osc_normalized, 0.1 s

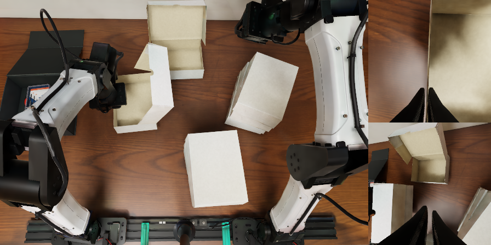R 468 -132 311, 40 45 -80, 17 -89 -41, 3. L 371 213 72, 14 0 -99, 13 -99 2, 2. Camera 66 13 790, 33 -3 -94, 1 -100 3

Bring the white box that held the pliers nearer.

[-0.006, 0.137, -0.084, -0.001, -0.006, 0.002, 0.93, -0.017, -0.032, -0.041, 0.002, 0.000, 0.010, 0.98]
